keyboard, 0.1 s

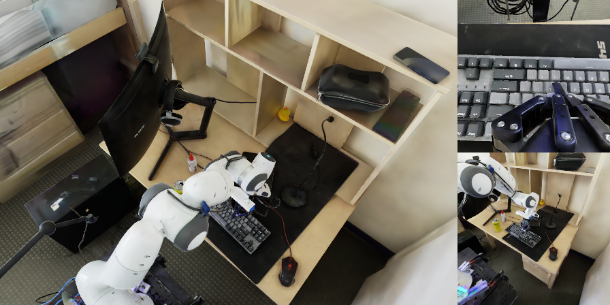R 23 1315 532, -38 85 -38, -71 0 71, 0. Camera 1368, 0 83 55, 100 0 0

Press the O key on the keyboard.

-
